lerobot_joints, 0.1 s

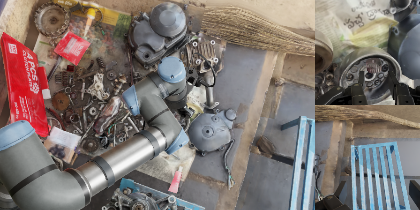R joints -72 -53 -111 -77 82 14, 370 -459 446, 50 1 -87, 2 -100 -1, 88. L joints 50 -65 99 -120 -106 -19, 486 65 86, -23 -17 -96, -35 -91 24, 36. Camera 265 75 1532, 16 4 -99, 27 -96 0
{"right_j1.pos": -72.1, "right_j2.pos": -52.8, "right_j3.pos": -111.0, "right_j4.pos": -77.2, "right_j5.pos": 82.3, "right_j6.pos": 14.1, "right_grip.pos": 100, "left_j1.pos": 49.6, "left_j2.pos": -64.9, "left_j3.pos": 98.9, "left_j4.pos": -120.4, "left_j5.pos": -105.5, "left_j6.pos": -18.6, "left_grip.pos": 41}

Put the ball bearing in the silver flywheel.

{"right_j1.pos": -72.1, "right_j2.pos": -52.8, "right_j3.pos": -111.0, "right_j4.pos": -77.2, "right_j5.pos": 82.3, "right_j6.pos": 14.1, "right_grip.pos": 100, "left_j1.pos": 51.7, "left_j2.pos": -69.0, "left_j3.pos": 99.4, "left_j4.pos": -115.7, "left_j5.pos": -103.7, "left_j6.pos": -8.4, "left_grip.pos": 41}
